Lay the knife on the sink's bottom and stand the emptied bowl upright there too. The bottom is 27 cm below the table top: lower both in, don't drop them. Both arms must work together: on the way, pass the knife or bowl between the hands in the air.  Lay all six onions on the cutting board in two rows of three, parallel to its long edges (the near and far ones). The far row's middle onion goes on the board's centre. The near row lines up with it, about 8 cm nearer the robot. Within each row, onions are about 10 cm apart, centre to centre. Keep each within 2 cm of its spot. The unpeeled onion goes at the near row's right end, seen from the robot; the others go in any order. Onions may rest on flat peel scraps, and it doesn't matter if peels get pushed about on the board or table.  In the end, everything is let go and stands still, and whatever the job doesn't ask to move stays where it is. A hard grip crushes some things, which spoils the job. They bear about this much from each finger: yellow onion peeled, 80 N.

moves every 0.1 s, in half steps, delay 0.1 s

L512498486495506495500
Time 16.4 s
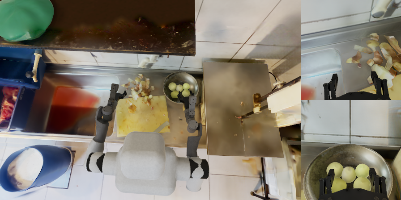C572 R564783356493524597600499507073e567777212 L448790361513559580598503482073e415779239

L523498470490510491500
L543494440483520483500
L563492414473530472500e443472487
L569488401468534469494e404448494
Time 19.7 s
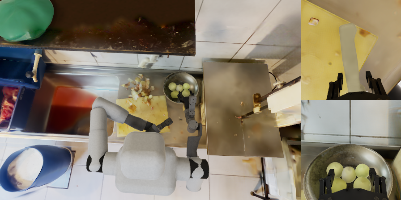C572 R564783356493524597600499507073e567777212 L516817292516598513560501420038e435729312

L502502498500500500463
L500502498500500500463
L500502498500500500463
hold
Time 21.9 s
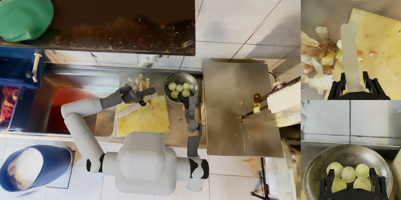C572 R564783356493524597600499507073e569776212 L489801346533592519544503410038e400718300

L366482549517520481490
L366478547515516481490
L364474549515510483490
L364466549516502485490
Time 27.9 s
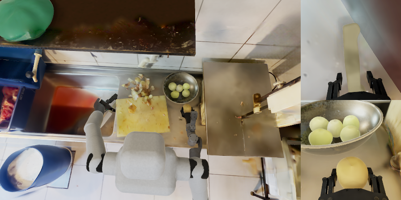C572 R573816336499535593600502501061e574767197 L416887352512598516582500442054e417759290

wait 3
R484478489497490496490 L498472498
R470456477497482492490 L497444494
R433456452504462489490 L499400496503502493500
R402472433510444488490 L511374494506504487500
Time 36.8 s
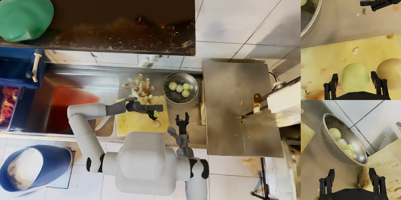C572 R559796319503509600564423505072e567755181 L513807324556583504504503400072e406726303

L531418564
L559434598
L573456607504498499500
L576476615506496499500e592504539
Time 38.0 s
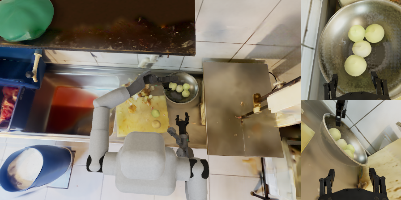C572 R559796319503509600564423505072e567755181 L541800378560577522507522403072e441725314

L504512497
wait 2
L502502498
L502502498
Le498510498
Le498510498
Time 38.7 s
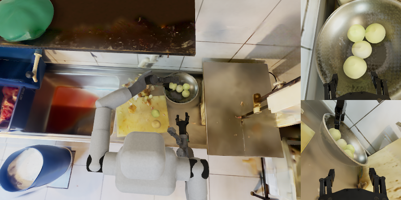C572 R559796319503509600564423505072e567755181 L542801378560577522506522403072e443727313

hold
hold
hold
hold
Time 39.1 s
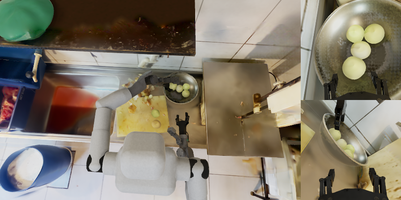C572 R559796319503509600564423505072e567755181 L542801377560577521506522403072e443728313

hold
hold
hold
hold
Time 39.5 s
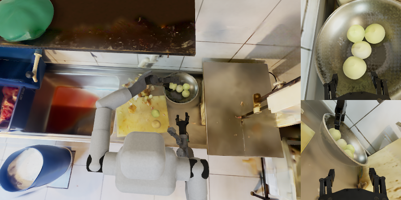C572 R559796319503509600564423505072e567755181 L542801377560577521507522403072e445729313

L507524505
L516546510
L525558506
L525556506
L521546505
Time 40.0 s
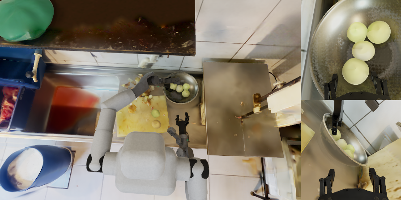C572 R559796319503509600564423505072e567755181 L545809379560577521507522403072e450732312

L517538503
L511520502502500500460
L506508499502500500460
L502500500500500500460
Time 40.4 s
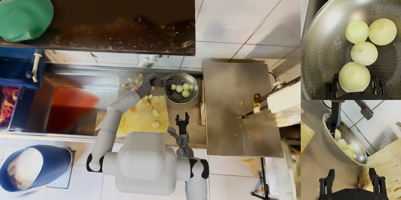C572 R559796319503509600564423505072e567755181 L547815380560577522507522403066e457735310

L502500498500500500460
L502500498500500500460
hold
hold
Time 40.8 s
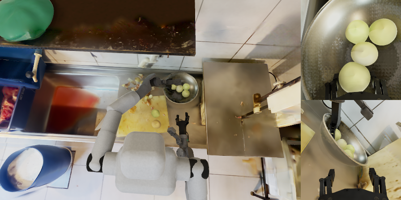C572 R559796319503509600564423505072e567755181 L548815380560577522507522403066e456735310

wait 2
L495478493
L490456488499500496490
L478414479498498490490
L469388471498498488490
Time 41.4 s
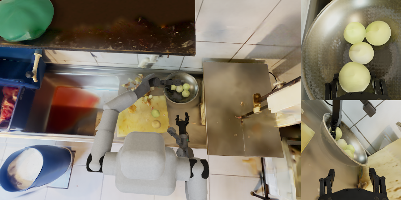C572 R559796319503509600564423505072e567755181 L545808377562576521509520402066e446732311

L449392450503502493490
L434410432506504499490
L419442416505508505490
L414460413507508507490e387490466
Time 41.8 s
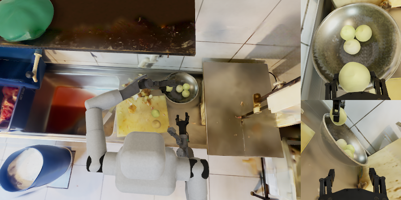C572 R559796319503509600564423505072e567755181 L534793366563575521508521403066e426726311

L410484410505508505490e391502453
L411498405502508502490
L408512408500508502490
L406520408498508502490
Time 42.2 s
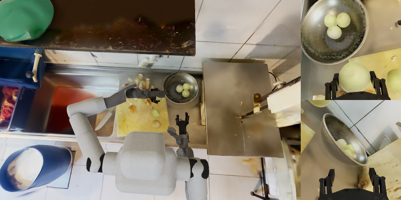C572 R559796319503509600564423505072e567755181 L516790348561577520501524403066e404724302

R487502516490500500500 L408526412498508500490
R471504531480498499500 L412530413498506498490
R442496563465494500486e501544542 L427532429498504498490
R422498582453492500486e503576581 L441532441498504498490
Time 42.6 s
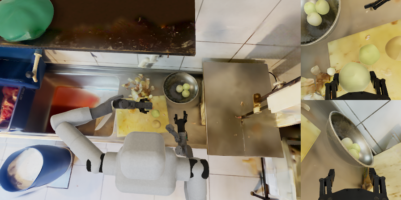C572 R554800325502527596563425520067e566761188 L496796330562577516496523403066e387723286

R413482596452490506479 L458534456
R415480599451490508486 L466538465498502500490
R446470580463488518492 L481544481
R473466559472486527500 L490552491e501526494
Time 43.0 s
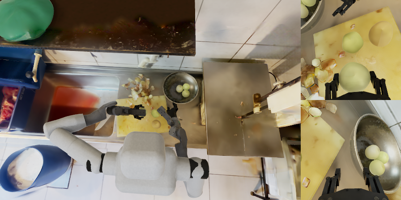C572 R539801338493558581564440548047e567774207 L490803323562577514494523403066e382723279

R507480531481492521500 L496548499e506528499
R517482519492496515500 L500538500
R511494506497498507500 L501520504500500500514
R509498505 L500508502500500500507
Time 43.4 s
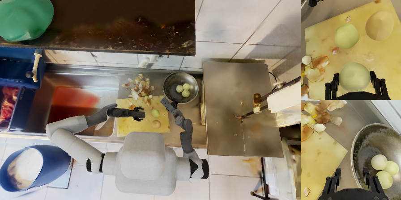C572 R538797343480566573569457558046e571779222 L489811322562577514494522403066e382727279

L500500502500500500506
hold
hold
hold
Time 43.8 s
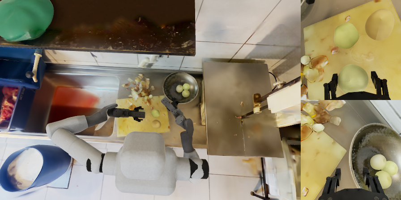C572 R538797344480566573569457558046e571779223 L489811322562577514494522403072e383727279

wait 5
R496514513
R492528528
R488534535
R486534535
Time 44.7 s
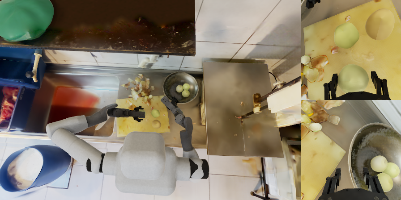C572 R538801347480566573568456558046e570779224 L489812322562577514494522403072e383727279

R487528529
R490522522
R492510513500500502460
R495502505500500502460
